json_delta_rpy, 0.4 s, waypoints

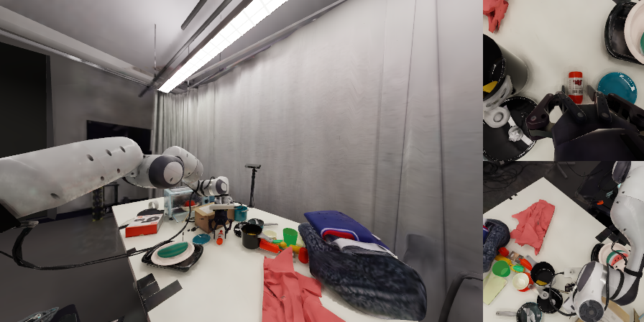R 650 197 19, -27 -30 -91, -75 67 0, 58. Camera 182 -409 480, 72 69 -3, 69 -72 2

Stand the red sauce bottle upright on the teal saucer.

{"arm": {"position": {"x": 1.4, "y": 0.6, "z": 0.5}, "rotation": {"roll": 0.0, "pitch": -0.1, "yaw": -0.1}, "grip": 0.64}}
